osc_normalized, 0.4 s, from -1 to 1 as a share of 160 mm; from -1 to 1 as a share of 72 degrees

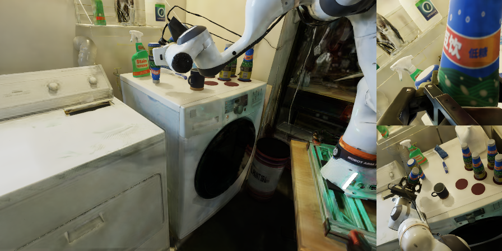R 805 -113 206, 58 -81 3, -63 -48 -62, 65. Camera 330 718 308, 35 -80 -49, -91 -42 4

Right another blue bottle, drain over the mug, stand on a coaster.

[-0.032, -0.011, -0.029, -0.192, 0.295, -0.005, 0.43]
